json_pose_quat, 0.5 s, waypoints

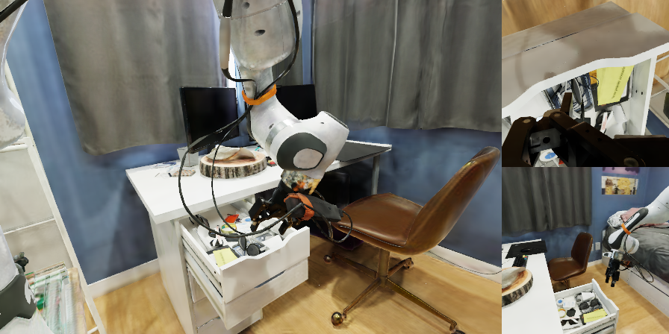R 514 71 11, -25 42 -87, -91 21 36, 83. Camera 138 -388 369, 57 77 -28, 79 -61 -6
{"arm": {"position": [0.514, 0.071, 0.011], "rotation": [0.025, -0.574, 0.779, 0.251], "gripper": 0.083}}

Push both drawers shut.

{"arm": {"position": [0.472, 0.031, -0.030], "rotation": [0.041, -0.574, 0.732, 0.366]}}
